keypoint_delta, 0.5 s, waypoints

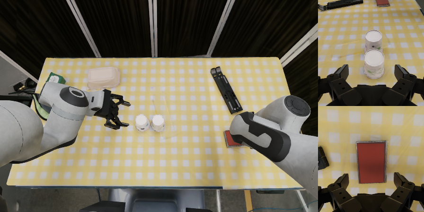R 373 778 181, 0 100 -1, 7 -1 -100, 85. L -143 737 256, 72 69 0, -2 2 -100, 85. Camera 867, -1 93 37, 100 1 0

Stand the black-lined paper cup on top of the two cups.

R500500500500500505500500496 L314508594496499498497506489
